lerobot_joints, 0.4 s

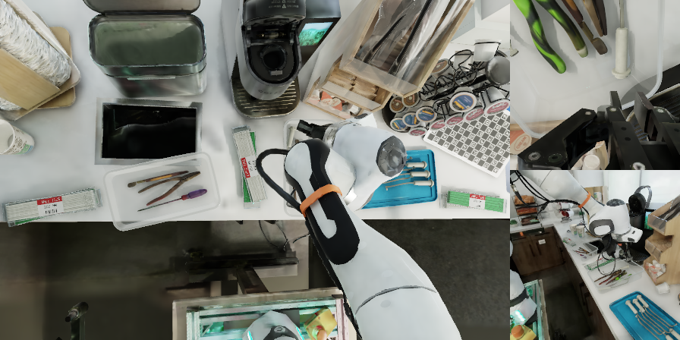R joints -7 10 0 -129 26 156 -12, 609 -72 86, 33 13 -93, 29 93 23, 21. Camera 447 205 891, 6 -16 -98, -2 -99 16
{"j1.pos": -7.5, "j2.pos": 10.4, "j3.pos": -0.4, "j4.pos": -128.8, "j5.pos": 25.8, "j6.pos": 156.2, "j7.pos": -11.7, "grip.pos": 24}

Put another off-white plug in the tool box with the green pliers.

{"j1.pos": -7.4, "j2.pos": 5.2, "j3.pos": -5.9, "j4.pos": -132.8, "j5.pos": 17.8, "j6.pos": 155.0, "j7.pos": 0.8, "grip.pos": 25}
